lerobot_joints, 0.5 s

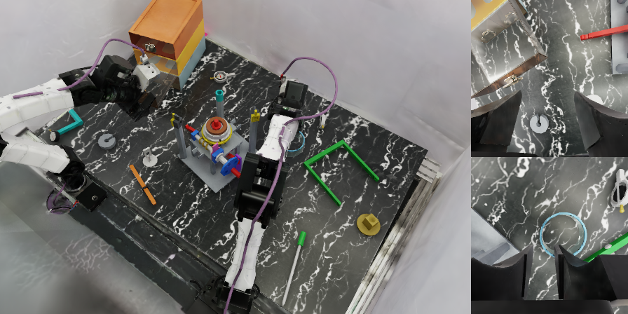R joints 20 123 102 -30 -10 -13, 505 -109 112, 54 37 -76, 58 -82 2, 31. L joints -15 60 49 -35 -9 6, 279 262 171, 70 -3 -71, -23 -96 -18, 74. Camera -167 -423 1105, 42 31 -85, 60 -80 1
{"right_j1.pos": 19.6, "right_j2.pos": 122.6, "right_j3.pos": 101.9, "right_j4.pos": -29.7, "right_j5.pos": -10.3, "right_j6.pos": -12.7, "right_grip.pos": 34, "left_j1.pos": -14.9, "left_j2.pos": 59.9, "left_j3.pos": 48.6, "left_j4.pos": -35.0, "left_j5.pos": -9.0, "left_j6.pos": 5.6, "left_grip.pos": 82}

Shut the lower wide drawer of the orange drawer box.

{"right_j1.pos": 21.2, "right_j2.pos": 125.6, "right_j3.pos": 105.9, "right_j4.pos": -34.9, "right_j5.pos": -6.9, "right_j6.pos": -8.7, "right_grip.pos": 32, "left_j1.pos": -5.2, "left_j2.pos": 46.6, "left_j3.pos": 23.1, "left_j4.pos": -8.7, "left_j5.pos": -17.2, "left_j6.pos": -9.5, "left_grip.pos": 82}
